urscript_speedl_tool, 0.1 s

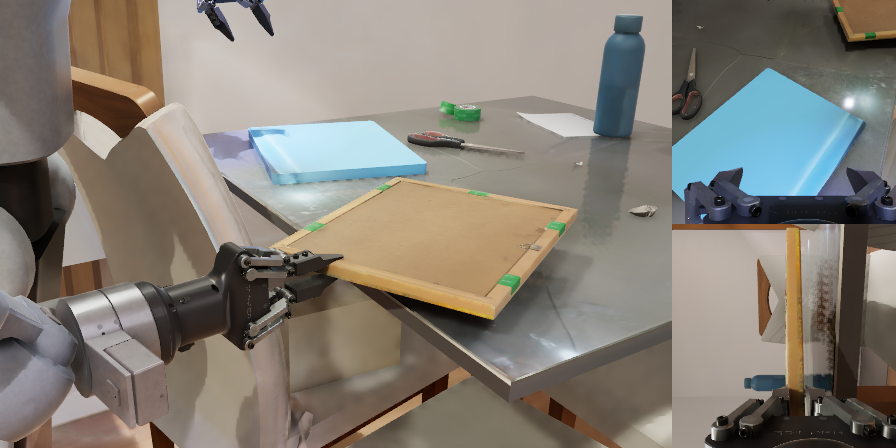R -2 273 591, 79 1 62, -1 100 0, 15. L -137 132 1187, 52 75 -41, -61 0 -79, 92. Camera 319, 0 36 93, 100 0 0

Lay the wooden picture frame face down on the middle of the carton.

speedl(in_tool([-0.006, 0.010, -0.022, -0.04, 0.01, 0.02]), a=5) # right
rq_move(255) # right
speedl(in_tool([0.000, 0.000, 0.000, 0.00, 0.00, 0.00]), a=5) # left
rq_move(26) # left
